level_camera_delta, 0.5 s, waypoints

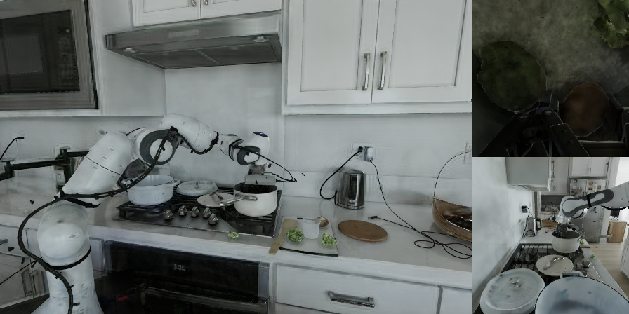R 77 408 1142, -8 97 23, -100 -7 -6, 47. Camera 476, 0 16 99, 100 1 0

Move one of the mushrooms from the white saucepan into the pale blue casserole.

R499495490498499500499
